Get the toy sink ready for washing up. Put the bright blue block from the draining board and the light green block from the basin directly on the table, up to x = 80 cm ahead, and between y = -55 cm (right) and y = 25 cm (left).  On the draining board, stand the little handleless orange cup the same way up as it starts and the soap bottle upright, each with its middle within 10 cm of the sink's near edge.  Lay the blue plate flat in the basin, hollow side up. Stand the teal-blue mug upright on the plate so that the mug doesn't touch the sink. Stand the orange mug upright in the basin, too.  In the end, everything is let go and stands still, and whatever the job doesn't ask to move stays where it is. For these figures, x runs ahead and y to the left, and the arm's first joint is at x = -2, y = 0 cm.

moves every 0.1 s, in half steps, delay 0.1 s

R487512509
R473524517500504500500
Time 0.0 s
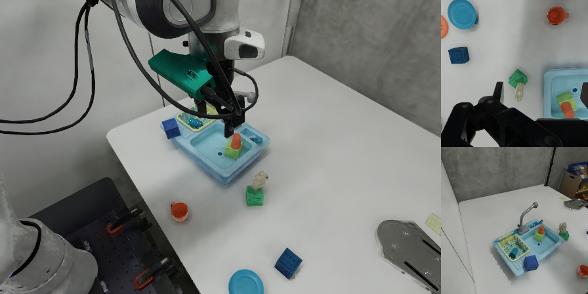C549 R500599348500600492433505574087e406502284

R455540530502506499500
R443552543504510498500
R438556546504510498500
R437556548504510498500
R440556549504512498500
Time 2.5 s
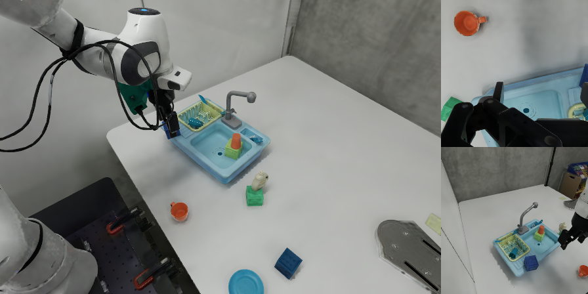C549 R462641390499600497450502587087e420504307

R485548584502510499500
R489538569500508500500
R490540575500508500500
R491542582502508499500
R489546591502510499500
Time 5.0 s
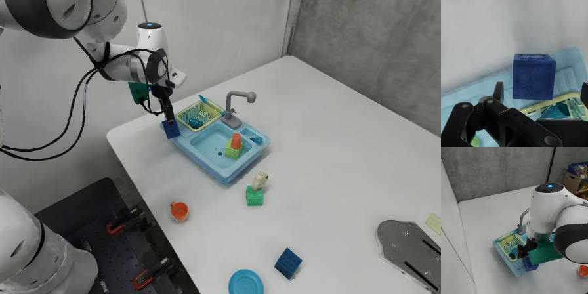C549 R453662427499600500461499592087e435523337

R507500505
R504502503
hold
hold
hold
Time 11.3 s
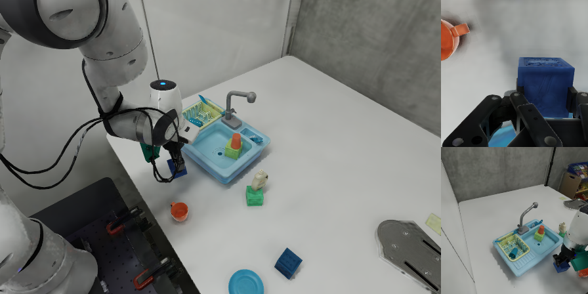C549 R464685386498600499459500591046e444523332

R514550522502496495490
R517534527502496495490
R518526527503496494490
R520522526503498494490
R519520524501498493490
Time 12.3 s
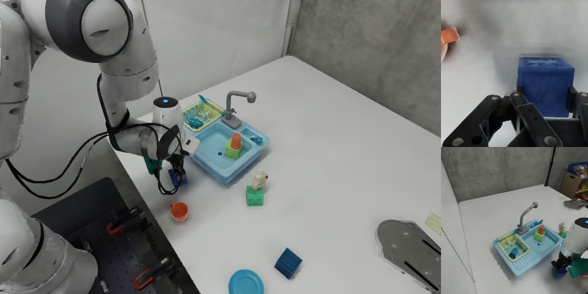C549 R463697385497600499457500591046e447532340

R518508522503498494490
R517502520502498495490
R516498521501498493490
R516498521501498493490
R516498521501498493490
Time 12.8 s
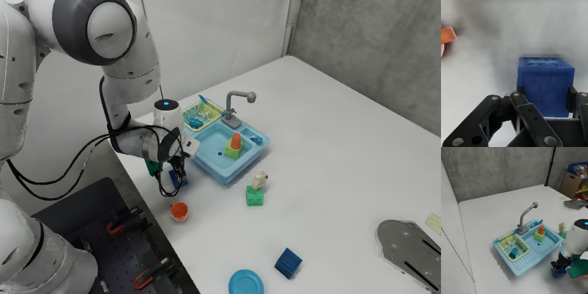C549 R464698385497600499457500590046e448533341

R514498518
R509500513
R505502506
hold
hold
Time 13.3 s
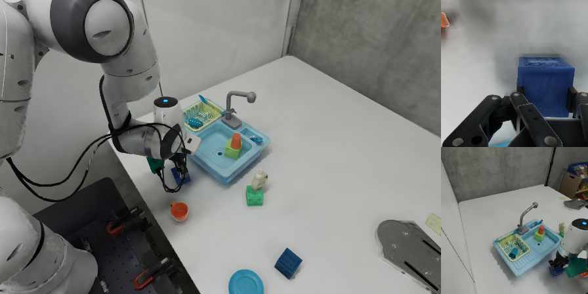C549 R466698388500600500456500590046e446534342

hold
hold
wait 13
R499498498501500502526
R499498498501500502526
R499498498501500502526
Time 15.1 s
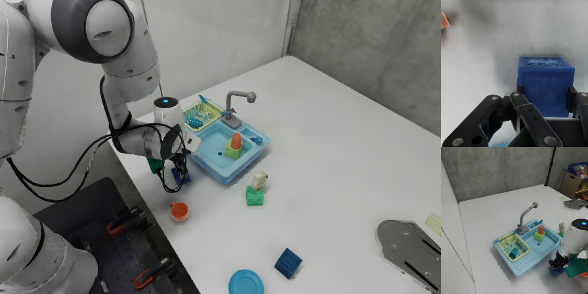C549 R466698388500600500457500590049e446534342

R497498499501500502520
R498498501501500502511
R497498504
R499498503
hold
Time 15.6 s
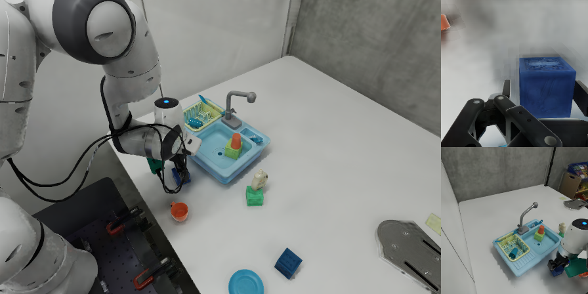C549 R466698388500600500457500590072e447534342

hold
hold
hold
hold
R500476500
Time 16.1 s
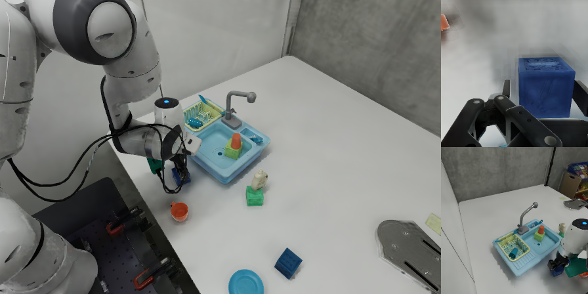C549 R465698388499600500457500590072e447534341

R500456500
R508414498
R515380490497498499500
R539382480497496499500
R559396470
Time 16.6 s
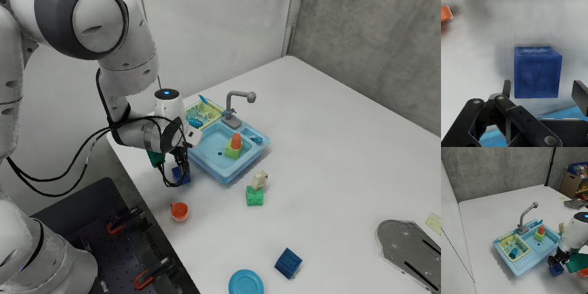C549 R468689390500600502456498590072e447528336

R568420462496496500500
R550452467
R551466471
R554474479497498504500
R569472480
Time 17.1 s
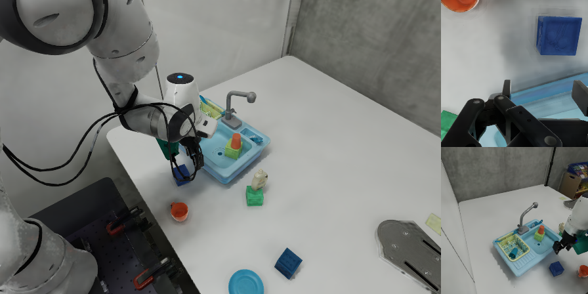C549 R480676385501600501453499588072e446520325

R559476487496498502500
R566474488496498502495
R567474490497496504495
R576470490
R562476493
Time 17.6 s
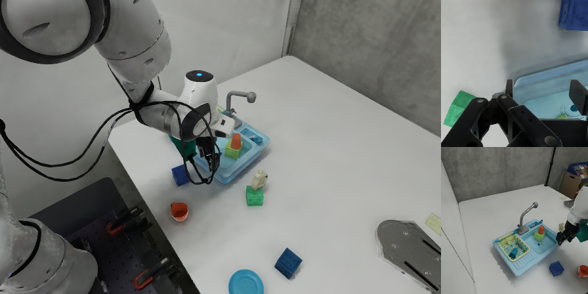C549 R494672381501600501451500587067e449519320

R566474493497498504500
R568474492
R577472492497496504500
R562478497
R565480495
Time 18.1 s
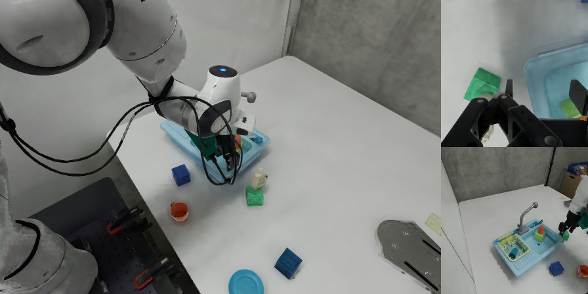C549 R508667377502600500449501586067e452519316

R568480496500498504500
R579480495
R564488498
R568490501498498505500
R566492502498498505500
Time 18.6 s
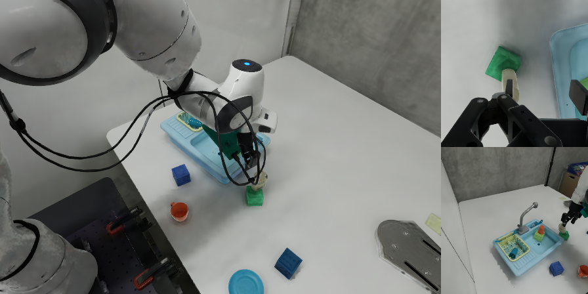C549 R521661373502600500447501585067e454519313

R567492503498498505500
R559496505
R552508505501498506495
R544518506501498506495
R535524507
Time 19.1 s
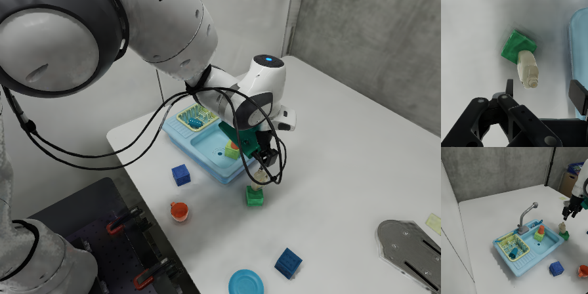C549 R532658371502600500446501584064e458521312

R531526508
R525524509
R519518510
R513520511
R510524511
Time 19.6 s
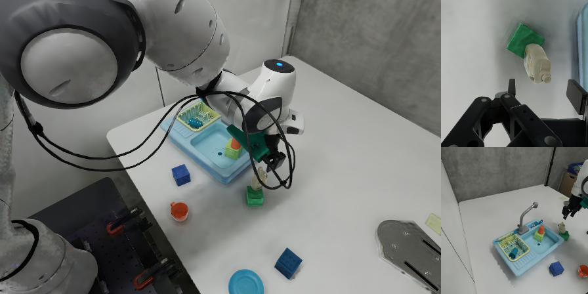C549 R537660371502600500445501583062e461524312

R507528510
R506530508
R506524508
R507518510
R508514511
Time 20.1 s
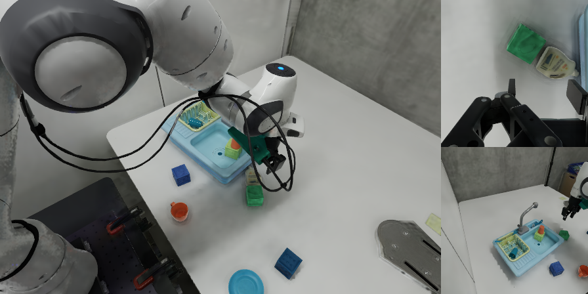C549 R537662371500600500445500584062e462526313

R508512511
R507512510
R505512509
R504510507
R500504504
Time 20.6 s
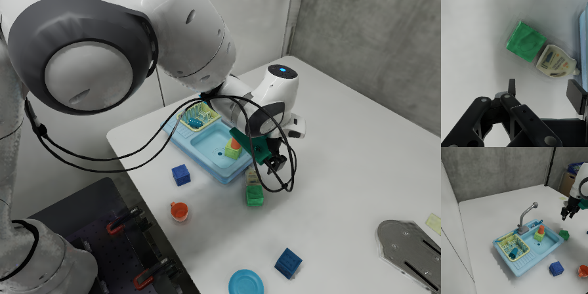C549 R538664371500600501445500584062e463527313

hold
hold
R499496498
R498498496
R498498496
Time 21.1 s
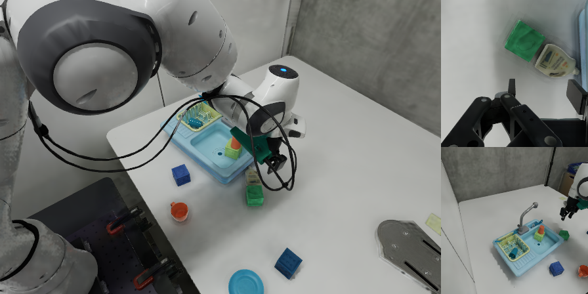C549 R538664372500600500445500584062e464528315

R496498497
R497498499
R497498499
R497498499
R497498499
R497498499
R497498499
R497498499
R497498499
R497498499
R497498499
R497498499
R491498505500482500500
R486498512500466500500
R482498518500454500500
R482498521499448498500
R483498520499446498500
R484498517499446498500
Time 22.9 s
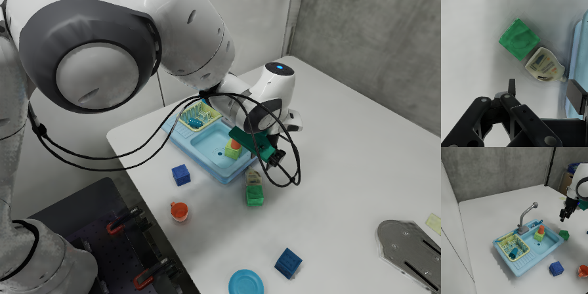C549 R536664376499600500428499569062e464528315

R491500509499460498500
R494500505499464498500
R496500505499464498500
R495500507499464498500
R494502510500464500500
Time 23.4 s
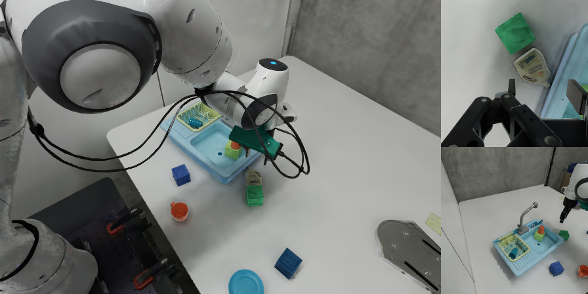C549 R533664379499600500412499548062e463527315

R494502510500464500500
R496502509500466500500
R500504504501478497500
R504504503501486497500
R506506499501494497500
